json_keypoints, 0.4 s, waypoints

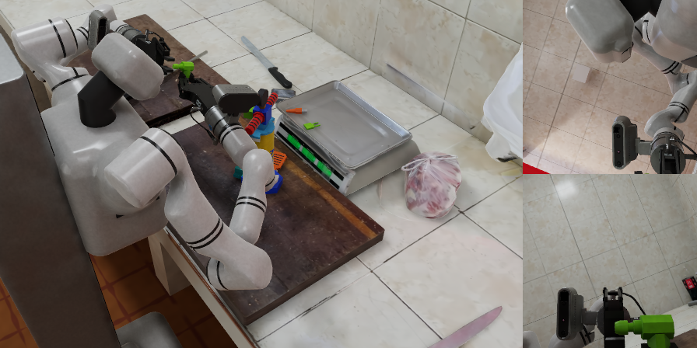R 250 132 323, 6 99 12, 94 -1 -34, 17. L 222 162 354, 4 -99 12, -34 -13 -93, 21. Camera -221 -833 1010, 42 60 -68, 82 -58 0
{"right": {"points": [242.9, 13.5, 308.3, 232.0, 132.6, 329.2, 267.2, 132.2, 316.6]}, "left": {"points": [216.8, 281.3, 339.0, 215.0, 159.7, 334.8, 228.8, 165.0, 372.7]}}

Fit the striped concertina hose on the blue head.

{"right": {"points": [246.5, 3.6, 343.2, 242.6, 122.9, 360.1, 265.4, 122.3, 352.6]}, "left": {"points": [241.5, 302.9, 371.2, 241.2, 181.9, 352.3, 255.1, 184.4, 398.8]}}
